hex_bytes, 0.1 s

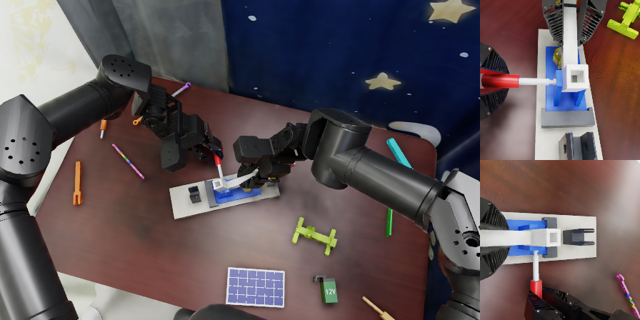R 13 887 288, -50 86 -12, -22 1 97, 18. L -63 912 364, 53 84 -14, -85 50 -19, 16. Camera 969, 0 93 36, 100 0 0

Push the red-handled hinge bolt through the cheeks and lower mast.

8077FF800800800800FFF8057FB800800800800FFF
